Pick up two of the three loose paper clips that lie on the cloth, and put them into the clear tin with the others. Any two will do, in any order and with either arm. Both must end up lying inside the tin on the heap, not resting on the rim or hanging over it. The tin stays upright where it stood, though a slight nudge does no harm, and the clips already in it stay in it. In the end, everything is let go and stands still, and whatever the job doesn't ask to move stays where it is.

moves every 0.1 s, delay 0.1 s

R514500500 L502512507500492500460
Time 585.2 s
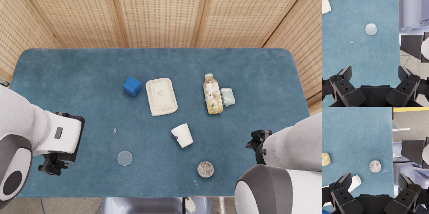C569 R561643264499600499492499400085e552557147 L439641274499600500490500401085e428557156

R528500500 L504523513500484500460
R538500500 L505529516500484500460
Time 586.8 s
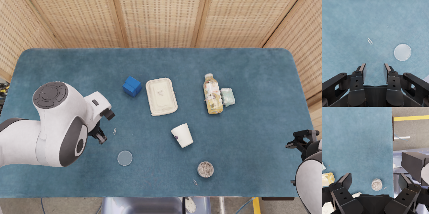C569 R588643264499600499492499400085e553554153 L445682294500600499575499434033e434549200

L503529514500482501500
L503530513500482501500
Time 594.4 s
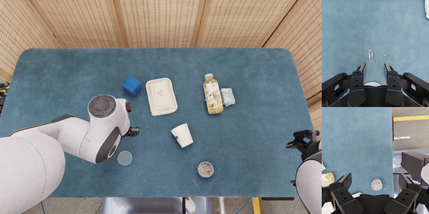C569 R588643264499600499492499400085e553554153 L463704297500600499600500506032e437556225

L499506501500496501500
L498509501500496500500
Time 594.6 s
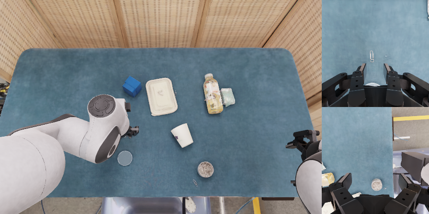C569 R588643264499600499492499400085e553554153 L463705297500600499600500509032e437556226

L497509502501496500500
L498507501500496500500
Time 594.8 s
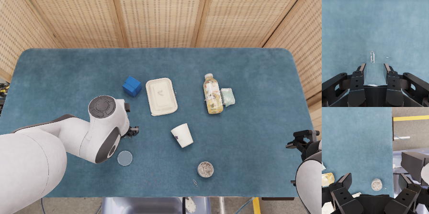C569 R588643264499600499492499400085e553554153 L462707297500600500599500512032e437557227

L499505500500497501500
L500503501
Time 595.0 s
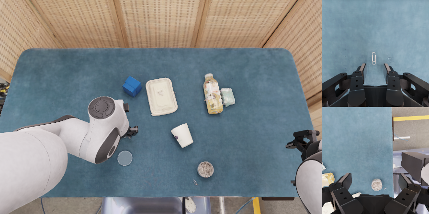C569 R588643264499600499492499400085e553554153 L462708297500600499599500513032e437558228

hold
hold
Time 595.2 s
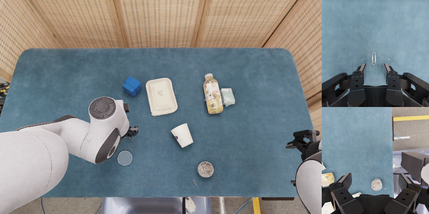C569 R588643264499600499492499400085e553554153 L462708297500600500599500514032e437558228

hold
hold
L499502502
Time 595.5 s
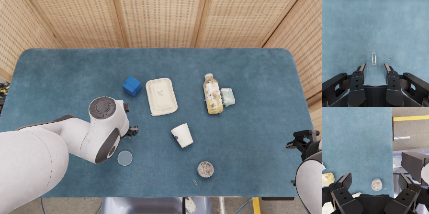C569 R588643264499600499492499400085e553554153 L462708297499600500599501514032e437558228

L498504504
L498504504
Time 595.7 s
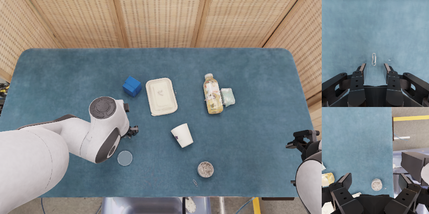C569 R588643264499600499492499400085e553554153 L461709298499600500599501514032e438558229

L499504504
L499504504
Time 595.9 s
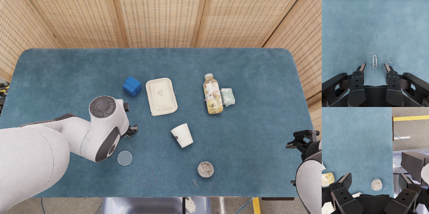C569 R588643264499600499492499400085e553554153 L461710298499600500599501514032e438559230

L499505504
L499506504
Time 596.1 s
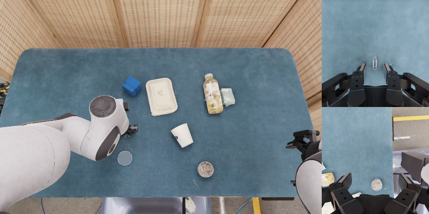C569 R588643264499600499492499400085e553554153 L461710299499600500599501514032e438559231

L499505502
L499504501
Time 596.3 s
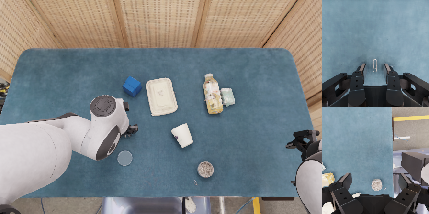C569 R588643264499600499492499400085e553554153 L461711300499600499599501514032e438560233

L500503500
L501503500
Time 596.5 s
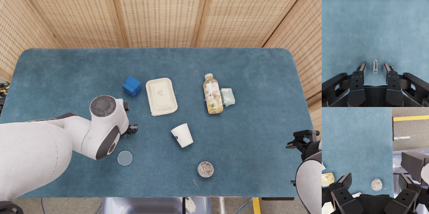C569 R588643264499600499492499400085e553554153 L461712300499600499599501514032e438561233

L500503500
L500503501
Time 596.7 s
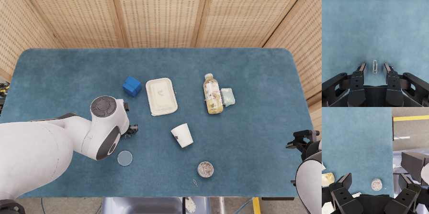C569 R588643264499600499492499400085e553554153 L461713300499600500599501514032e438561234

L500500500
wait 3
L500501500500500500467
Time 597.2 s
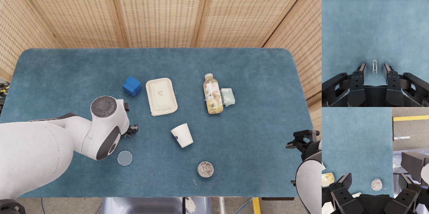C569 R588643264499600499492499400085e553554153 L461713300499600500599501514032e438561234

L500502500500500500467
L499502500500500500470
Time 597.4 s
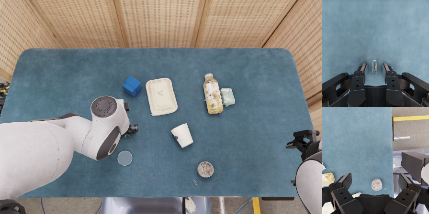C569 R588643264499600499492499400085e553554153 L461713300499600500599501514025e438561234

L498500499500500500479
L500500499500500500488
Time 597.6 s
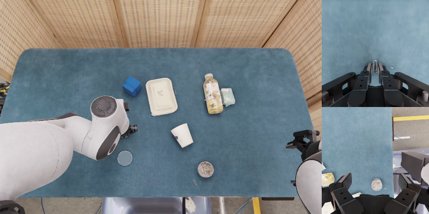C569 R588643264499600499492499400085e553554153 L461712300499600500599501514009e438561233

L501498498500500500494
L500498498500500500494
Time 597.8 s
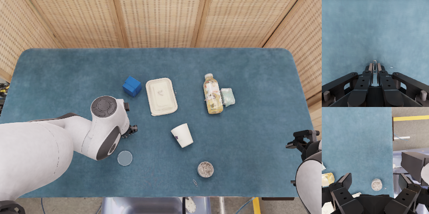C569 R588643264499600499492499400085e553554153 L461712300499600500599501514006e438561233

L500498498500500500494e500502503
L500498499e500502504
Le500502504
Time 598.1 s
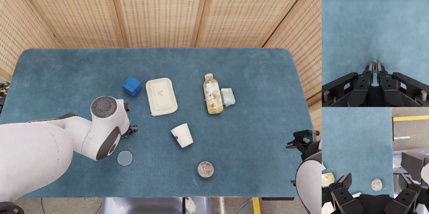C569 R588643264499600499492499400085e553554153 L461712300499600500599501514006e438560233

Le501502504
Le501502504
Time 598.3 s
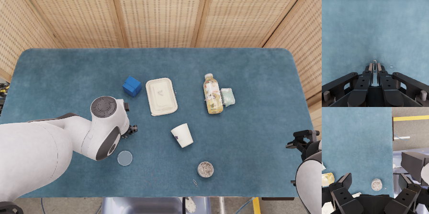C569 R588643264499600499492499400085e553554153 L461712300499600500599501514006e438560233

Le501503504
Le501503505
Le501503505
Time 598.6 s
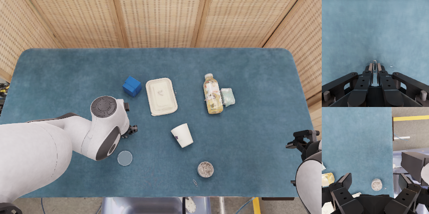C569 R588643264499600499492499400085e553554153 L461712299499600500599501514006e438560233

Le502503505
Le502503505
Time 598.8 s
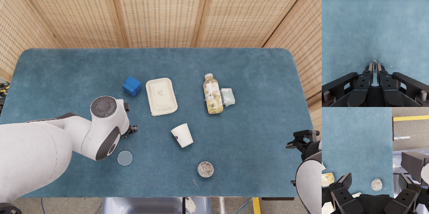C569 R588643264499600499492499400085e553554153 L461712299499600500599501514006e438560233

L500494499
L500488499
L514477493
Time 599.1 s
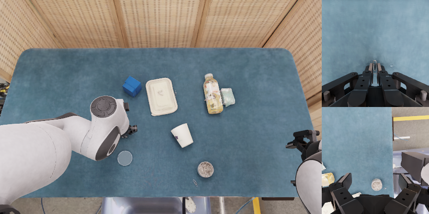C569 R588643264499600499492499400085e553554153 L461710299499600500599501514006e437559231

L528470487499502499494
L536475484
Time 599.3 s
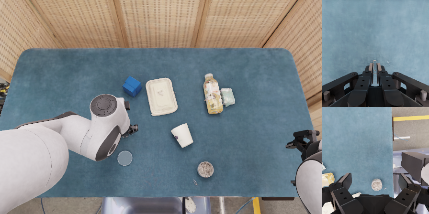C569 R588643264499600499492499400085e553554153 L464705298499600500599501513006e438557227

L532484486500501500494
L527493488
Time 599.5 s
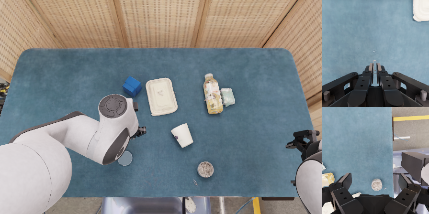C569 R588643264499600499492499400085e553554153 L472700295499600499599501512006e439555221

L529493487500502500494
L530490487
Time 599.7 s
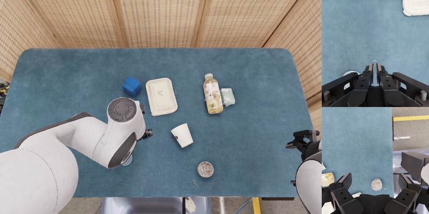C569 R588643264499600499492499400085e553554153 L478699292499600500599501511006e440554219

L529491487
L530493487500501500494
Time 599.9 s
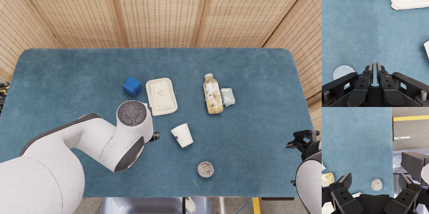C569 R588643264499600499492499400085e553554153 L484696289499600500600501510006e442554217

L531494487
L531494488500501499494
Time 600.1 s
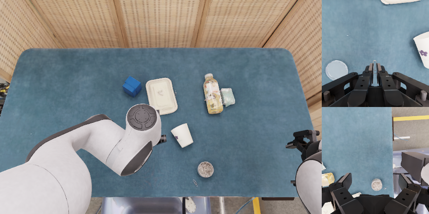C569 R588643264499600499492499400085e553554153 L491695286499600500600501509006e443553216

L530495488499502500494
L531496487
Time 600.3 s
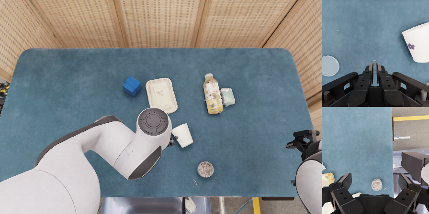C569 R588643264499600499492499400085e553554153 L497694283499600500600501508006e444553215

L532496487
L532498488500501499494
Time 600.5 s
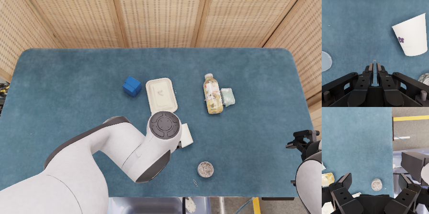C569 R588643264499600499492499400085e553554153 L506692279499600499600501507006e446554215

L530499488
L531500488500501500494
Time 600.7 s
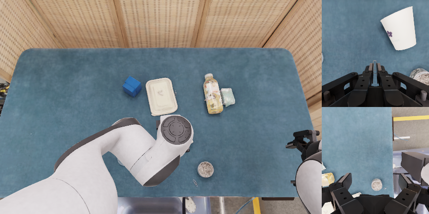C569 R588643264499600499492499400085e553554153 L510692278500600499600500506006e447554215

L533500488500502500494
L533501488
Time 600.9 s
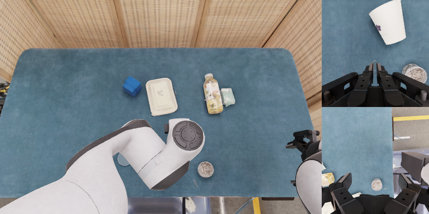C569 R588643264499600499492499400085e553554153 L517692275500600500600500505006e449555216

L531502488500501500494
L531505488
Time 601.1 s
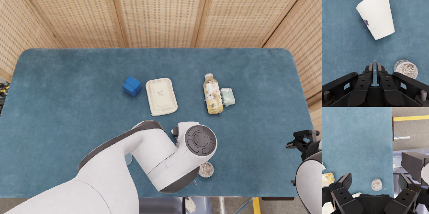C569 R588643264499600499492499400085e553554153 L525692271500600500600500504006e451556217

L531506489500501500494
L528507490
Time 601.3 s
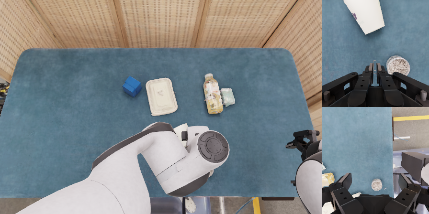C569 R588643264499600499492499400085e553554153 L531693268500600500600500503006e454557219

L518505494
L512507496500501500494
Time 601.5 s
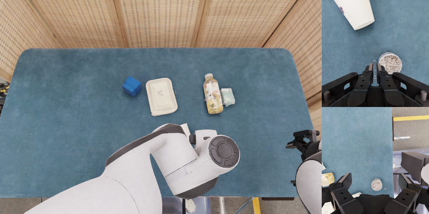C569 R588643264499600499492499400085e553554153 L535694267500600500600500503006e456558220

L510510497
L511513496
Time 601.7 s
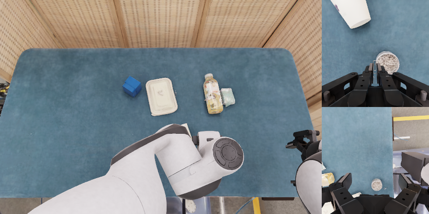C569 R588643264499600499492499400085e553554153 L537695266500600500600500502006e457559221

L510510498
L507507500500501500494
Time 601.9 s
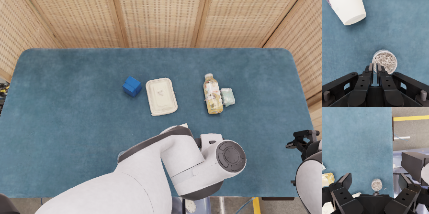C569 R588643264499600499492499400085e553554153 L539697265500600500600500502006e458561223

L506506500
L506507499
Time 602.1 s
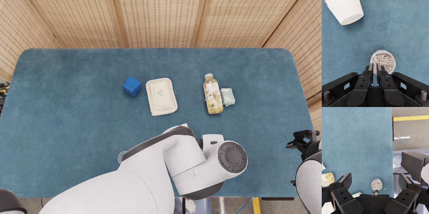C569 R588643264499600499492499400085e553554153 L540698265500600500600500501006e459561224

L506507499
L507506499
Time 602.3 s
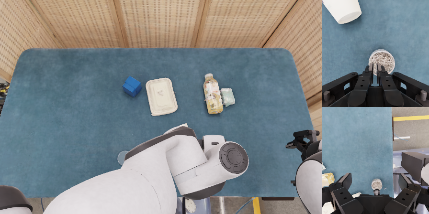C569 R588643264499600499492499400085e553554153 L541700264499600499600501501006e460562225

L505505499
L504503500
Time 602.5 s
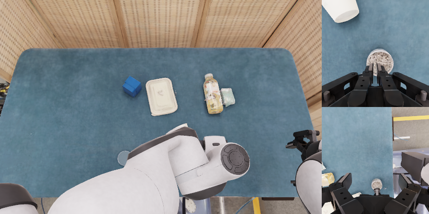C569 R588643264499600499492499400085e553554153 L542701264499600499600501501006e461563225

L502501501
L501501501
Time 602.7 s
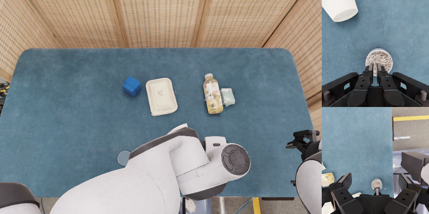C569 R588643264499600499492499400085e553554153 L542701264499600500600501501006e461563226

L501502501
L501502501
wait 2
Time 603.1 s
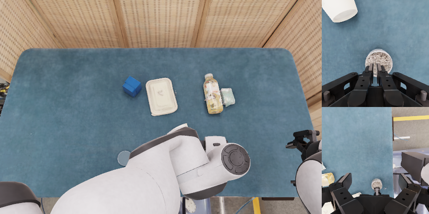C569 R588643264499600499492499400085e553554153 L542701264500600500600500501006e462563226

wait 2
L501503500
L502506500
L503506499
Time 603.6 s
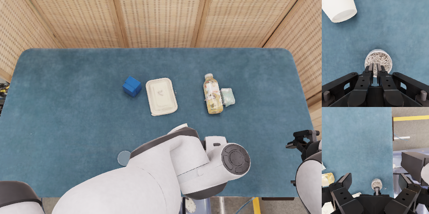C569 R588643264499600499492499400085e553554153 L542702264500600500600500501006e462564226

L502506500
L501506500
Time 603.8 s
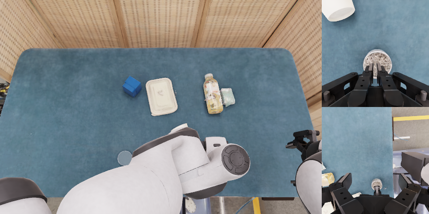C569 R588643264499600499492499400085e553554153 L543703264500600499600500501006e463564227

L500504501
hold
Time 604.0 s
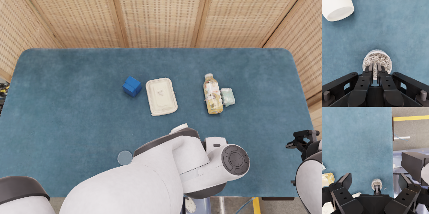C569 R588643264499600499492499400085e553554153 L543704264500600499600500501006e463565227

hold
hold
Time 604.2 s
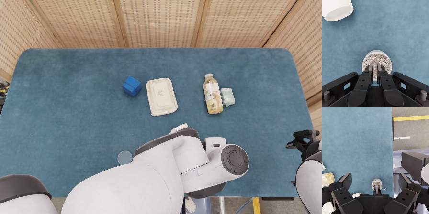C569 R588643264499600499492499400085e553554153 L543705264500600500600500501006e464565228

hold
hold
L500499499500500500514
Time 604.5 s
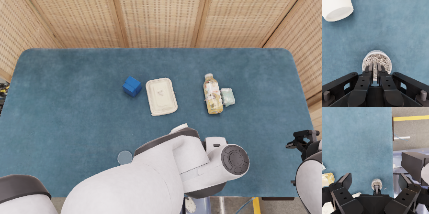C569 R588643264499600499492499400085e553554153 L543705264500600500600500501006e463565228

L500499499500500500509
L500492499500500500508
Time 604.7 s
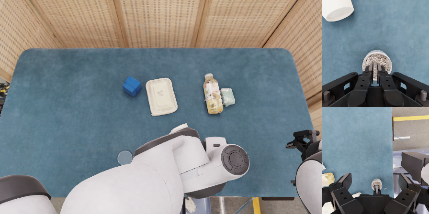C569 R588643264499600499492499400085e553554153 L543704264500600500600500501010e463565228

L500486500
L495484493500492500500
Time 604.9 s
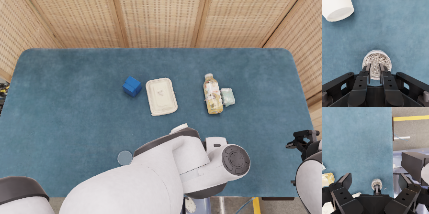C569 R588643264499600499492499400085e553554153 L543703264500600500600500501015e463564227

L491489486499484500500
L488497480500482500500
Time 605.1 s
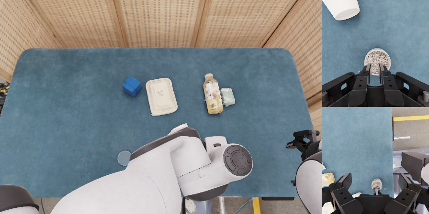C569 R588643264499600499492499400085e553554153 L542699262499600500600501510014e461562224

L490500480500483499500
L494501489500490499500
